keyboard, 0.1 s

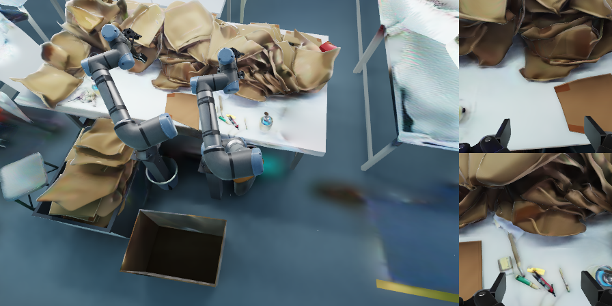R 21 1037 1006, 11 89 45, 98 -1 -22, 88. L -526 1012 1110, 4 90 43, 96 8 -26, 88. Camera 2162, 1 89 45, 100 -1 0

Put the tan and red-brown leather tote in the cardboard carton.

R> a24 f15 w5 k1 x8 L> d5 r24 s17 k1 e3 j5
